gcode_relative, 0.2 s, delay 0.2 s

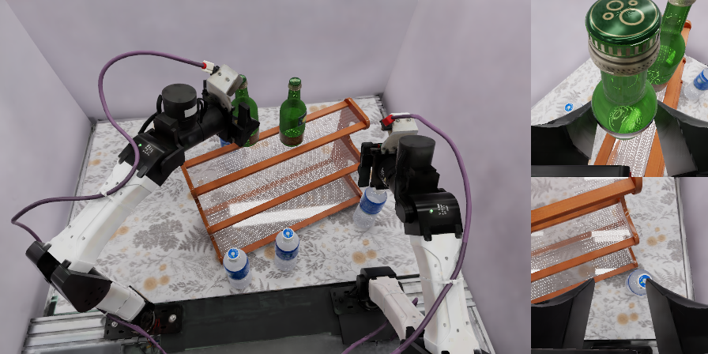R 230 -305 317, 87 -1 -50, -1 -100 0, 60. L 341 -18 409, 65 -73 -22, -75 -67 -2, 63. Camera -179 -27 953, 54 -3 -84, -9 -100 -2

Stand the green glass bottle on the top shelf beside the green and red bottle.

T1 G91 G1 X0.0 Y0.0 Z0.0 A0.0 B0.0 C0.0 S59.8
T2 G91 G1 X-4.0 Y-11.4 Z-5.7 A0.1 B0.1 C-0.3 S20.8
